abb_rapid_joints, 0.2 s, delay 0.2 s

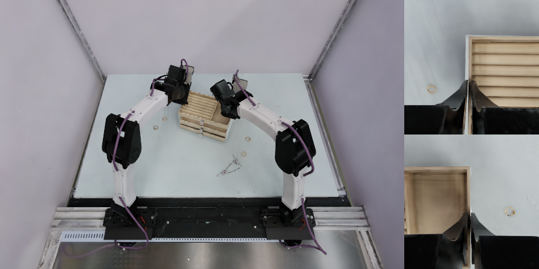R joints 34 112 94 -45 33 46, 413 -105 135, 63 -23 -75, -34 -94 0, 4. L joints -23 117 98 -29 -3 -3, 487 105 139, 64 -22 -73, -33 -94 0, 4. Camera -181 14 952, 51 1 -86, 0 -100 -1
T_ROB_R: MoveAbsJ [34.3,111.6,94.4,-45.3,32.7,46.2], vmax, fine, tool0;
T_ROB_R: g_MoveTo 3.8;
T_ROB_L: MoveAbsJ [-23.0,116.5,98.3,-29.4,-2.9,-2.6], vmax, fine, tool0;
T_ROB_L: g_MoveTo 3.7;

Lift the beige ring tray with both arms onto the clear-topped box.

T_ROB_R: MoveAbsJ [34.3,111.2,93.8,-44.2,31.9,45.4], vmax, fine, tool0;
T_ROB_R: g_MoveTo 43.3;
T_ROB_L: MoveAbsJ [-22.7,116.7,98.6,-29.9,-2.5,-2.5], vmax, fine, tool0;
T_ROB_L: g_MoveTo 42.9;
